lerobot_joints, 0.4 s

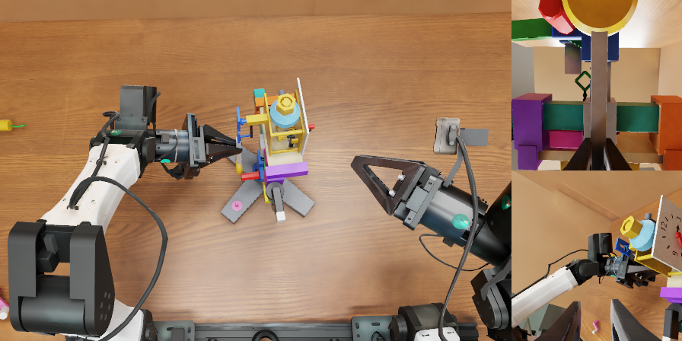R joints 5 42 60 -35 -47 49, 209 -106 402, 59 78 -18, 33 -44 -84, 21. L joints -4 96 58 -26 70 -118, 326 65 186, 8 -95 -30, 100 8 1, 9. Camera 21 36 913, 34 -1 -94, -2 -100 0
{"right_j1.pos": 5.0, "right_j2.pos": 41.8, "right_j3.pos": 60.2, "right_j4.pos": -34.9, "right_j5.pos": -46.7, "right_j6.pos": 48.7, "right_grip.pos": 22, "left_j1.pos": -4.1, "left_j2.pos": 96.0, "left_j3.pos": 58.5, "left_j4.pos": -25.5, "left_j5.pos": 70.1, "left_j6.pos": -117.7, "left_grip.pos": 9}

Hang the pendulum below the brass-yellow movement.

{"right_j1.pos": 23.5, "right_j2.pos": 41.2, "right_j3.pos": 47.5, "right_j4.pos": -22.2, "right_j5.pos": -21.5, "right_j6.pos": 53.6, "right_grip.pos": 22, "left_j1.pos": -4.1, "left_j2.pos": 96.0, "left_j3.pos": 58.5, "left_j4.pos": -25.5, "left_j5.pos": 70.1, "left_j6.pos": -117.6, "left_grip.pos": 0}
